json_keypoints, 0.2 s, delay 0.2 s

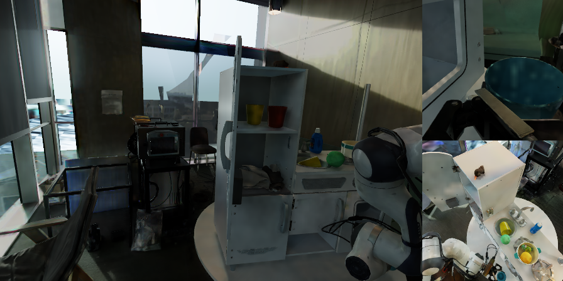R 423 -498 -323, 15 -95 -27, -99 -16 0, 74. Camera 53 493 282, 88 -42 -21, -42 -91 3
{"arm": {"points": [404.7, -383.9, -290.2, 469.6, -490.5, -322.8, 376.3, -505.5, -322.6]}}

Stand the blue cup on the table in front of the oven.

{"arm": {"points": [408.4, -400.2, -335.1, 453.0, -509.8, -368.5, 399.7, -518.2, -368.5]}}
